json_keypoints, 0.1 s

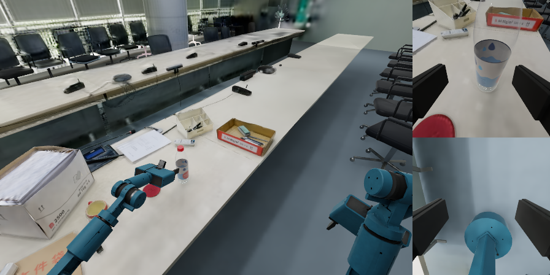R 379 -423 204, 24 0 -97, -68 -72 -17, 72. L 730 172 141, 80 -40 -45, -43 -90 3, 72. Base. Camera 58 1 797, 82 0 -58, 0 -100 0
{"right": {"points": [350.1, -423.0, 320.5, 410.3, -390.3, 211.8, 348.1, -456.3, 196.4]}, "left": {"points": [634.2, 219.7, 195.5, 710.2, 130.6, 142.6, 749.9, 213.6, 139.9]}, "base": [0.0, 0.0, 0.000]}

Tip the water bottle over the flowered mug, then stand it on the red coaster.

{"right": {"points": [350.3, -423.2, 320.5, 410.5, -390.4, 211.8, 348.4, -456.5, 196.4]}, "left": {"points": [633.8, 208.5, 191.9, 710.6, 117.1, 144.3, 752.3, 199.1, 143.1]}, "base": [-0.1, 0.1, 0.000]}
